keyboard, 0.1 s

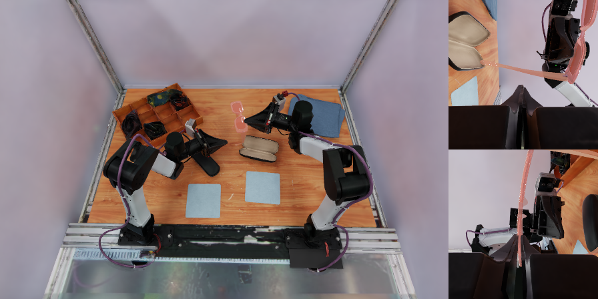R 73 723 549, -92 2 39, 6 99 10, 5. L -19 808 512, 87 3 49, 1 -100 3, 0. Camera 952, -2 86 51, 100 2 0

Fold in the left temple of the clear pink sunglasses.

R> x5 L> d11 r2 s4
